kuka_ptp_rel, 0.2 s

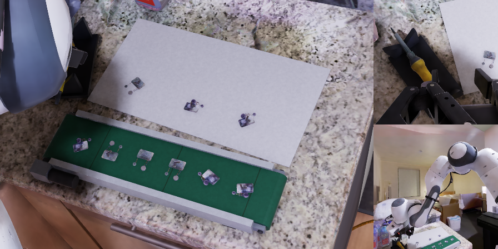R joints 5 29 16 -116 -64 147 -75, 621 183 94, 40 -26 -88, -53 -85 1, 52. Camera 9 -204 863, 51 19 -84, 10 -98 -16

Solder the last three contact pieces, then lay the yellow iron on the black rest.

PTP_REL {A1 1.36, A2 0.43, A3 -1.90, A4 -0.34, A5 -9.11, A6 4.48, A7 1.97}
